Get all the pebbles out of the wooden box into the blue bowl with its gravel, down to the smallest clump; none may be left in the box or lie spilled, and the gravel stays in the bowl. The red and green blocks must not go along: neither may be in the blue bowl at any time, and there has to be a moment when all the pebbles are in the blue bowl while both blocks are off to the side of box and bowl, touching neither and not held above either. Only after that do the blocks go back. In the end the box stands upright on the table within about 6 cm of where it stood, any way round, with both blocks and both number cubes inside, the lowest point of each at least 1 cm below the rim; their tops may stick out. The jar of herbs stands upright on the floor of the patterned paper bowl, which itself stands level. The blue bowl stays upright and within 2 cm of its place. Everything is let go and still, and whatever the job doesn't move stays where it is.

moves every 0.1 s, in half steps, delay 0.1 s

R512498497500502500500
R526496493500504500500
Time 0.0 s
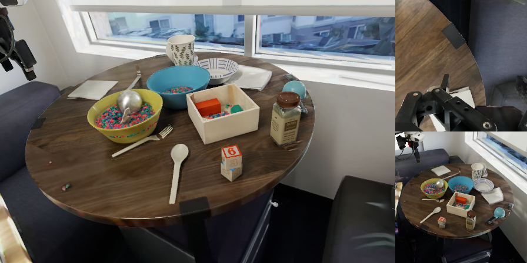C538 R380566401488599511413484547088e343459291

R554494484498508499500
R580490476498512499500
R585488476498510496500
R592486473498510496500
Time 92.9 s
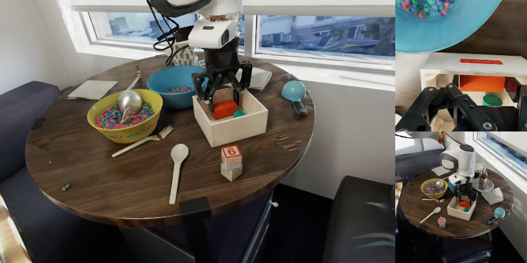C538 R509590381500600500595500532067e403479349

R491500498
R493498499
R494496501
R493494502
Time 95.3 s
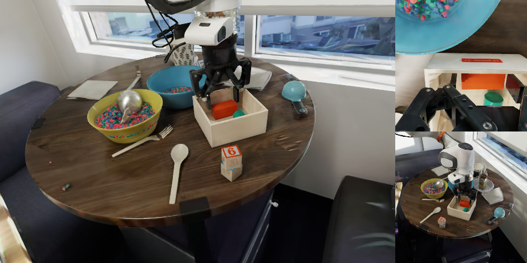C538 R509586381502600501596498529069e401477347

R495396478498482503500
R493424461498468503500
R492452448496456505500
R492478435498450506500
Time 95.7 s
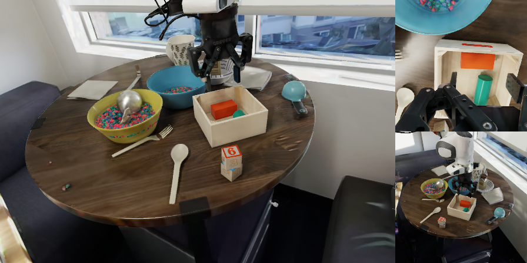C538 R510572378502600501592498540069e398473343

R490492429498446506500
R490496426498444506500
R489494430499442504500
R489490433500440503500
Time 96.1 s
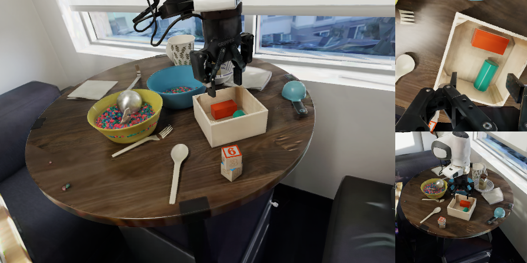C538 R510572367501600499579500562069e398471340

R490488436500438503500
R491488437502438501500
R493490438502440501500
R494490437503440500500
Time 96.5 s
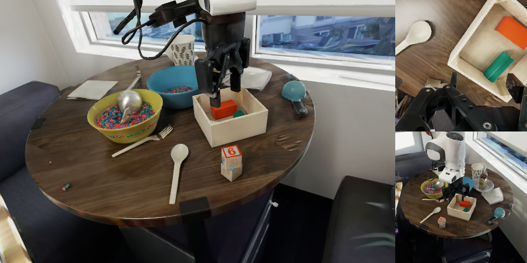C538 R509571357500600499558501581069e397469336

R495492438503440500500
R495490438503440500500
R495490438501440498500
R497490439501442498500
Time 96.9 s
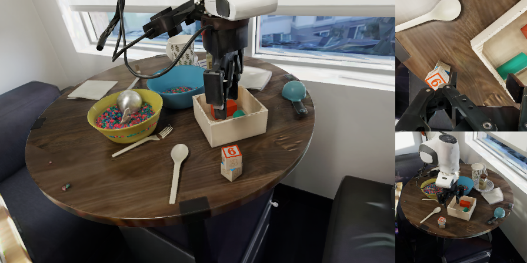C538 R509571348499600500533501594069e396467332

R497492439501442498500
R497498442501444498500
R500502449501448498500
R499502459501456498500
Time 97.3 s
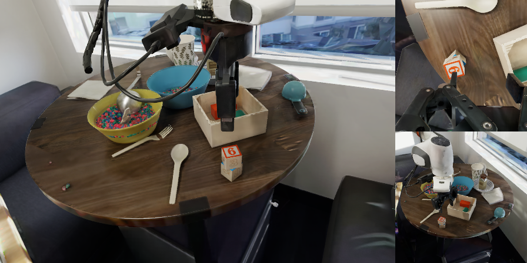C538 R509571339499600500508500600069e396466328

R500504467500462497500
R500504474500468497500
R500504477500472497500
R502502478501474498500
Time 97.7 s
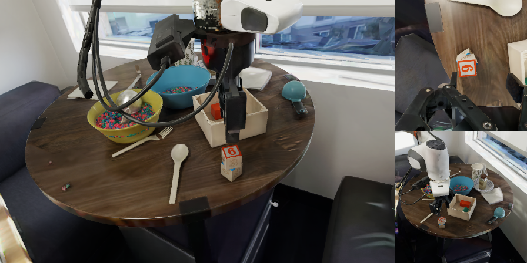C538 R508573335499600500493500600069e396466327

R502500481501478498500
R502500481501480498500
R504502482500480497500
R503500487500484497500
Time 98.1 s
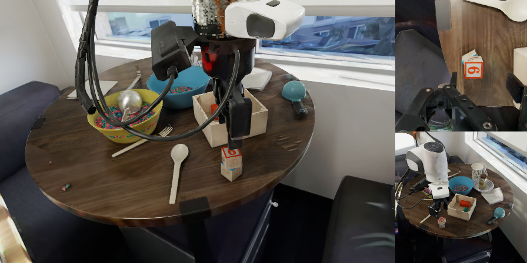C538 R508574332499600500485500599069e396466326

R503498490500488497500
R503496492501492498500
R504494495501494498500
R504494495
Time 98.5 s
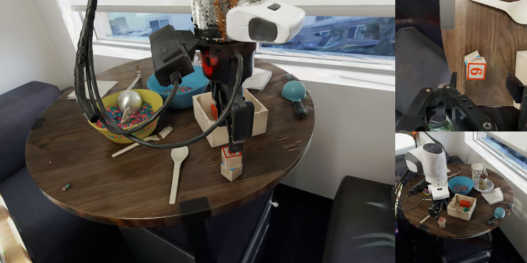C538 R508574332499600500482500598069e396466326

R504494495
R504494495
R502494497
R501496498
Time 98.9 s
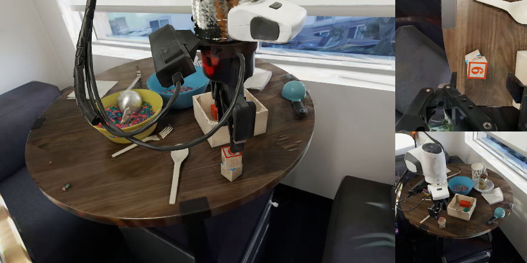C538 R509574331500600501480499598069e396465325

hold
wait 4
R501510498
R501518498
R501540498498502499500
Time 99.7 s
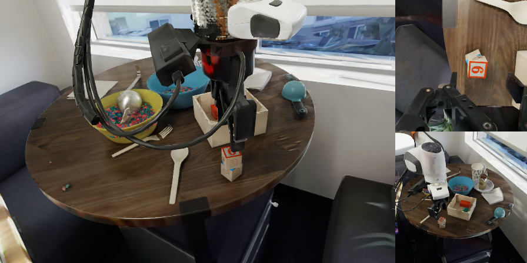C538 R508574331500600500480499598069e396465325

R503558500498504499500
R506574499
R507584501499506502500
R510578500500506503500
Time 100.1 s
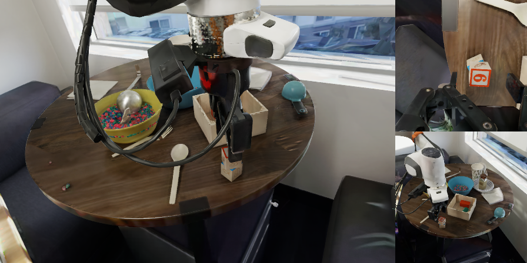C538 R507581330500600499480501598069e398466326

R512570504502506501500
R513552506503506500500
R512538507506506499500
R511524509506506499500
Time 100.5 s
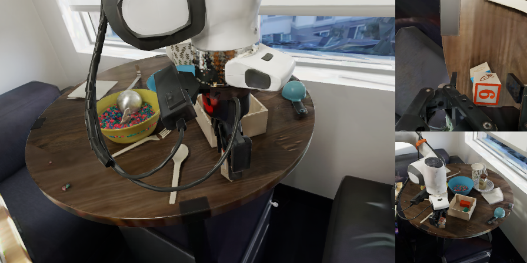C538 R507589330500600498480502598069e401469328

R511514509506504499500
R511510509506504499460
R509508507504504501460
R509508507504504501460
